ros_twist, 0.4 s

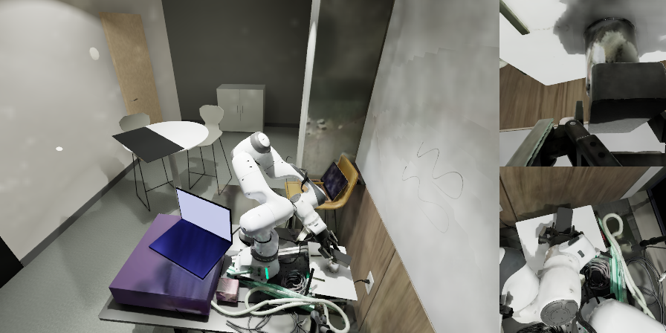R 336 39 145, 62 -30 -72, 42 91 -1, 63. Camera 26 -770 1091, -11 85 -51, 99 13 0

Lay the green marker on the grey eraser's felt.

twist: {linear: {x: -0.017, y: 0.007, z: 0.030}, angular: {x: 0.00, y: 0.01, z: 0.00}}
gripper: {position: 0.068}
